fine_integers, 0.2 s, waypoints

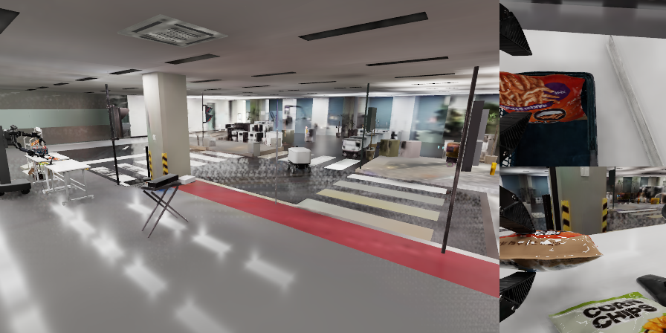R 449 -689 74, 81 -46 -36, -31 17 -93, 49. L 619 374 228, 31 2 -95, -95 -7 -31, 69. Camera -1186 -7449 1100, 77 60 -22, 62 -79 0
44886,-68903,7384,-11117,19021,-13116,4894,61875,37443,22764,-21158,19738,-3218,6881

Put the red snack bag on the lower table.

45079,-68909,3248,-11155,19142,-12975,4414,63372,38083,18034,-21164,19780,-3136,6956
